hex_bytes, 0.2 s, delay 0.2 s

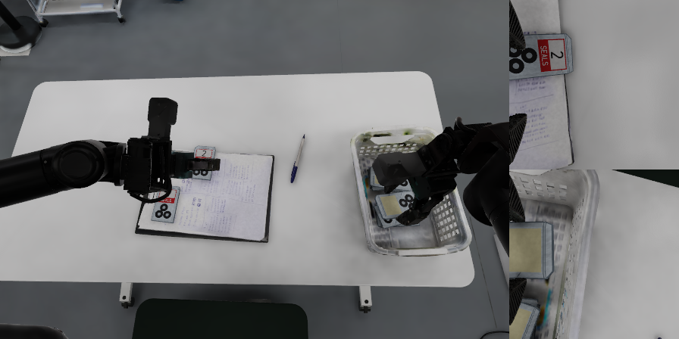R 249 763 248, -21 98 -8, -19 4 98, 57. L -180 774 373, 25 87 43, 96 -17 -22, 64. Camera 858, -6 91 41, 100 7 0

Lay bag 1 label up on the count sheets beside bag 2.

92D80375E84697787B8E37FF8AF7636D58DB83053E
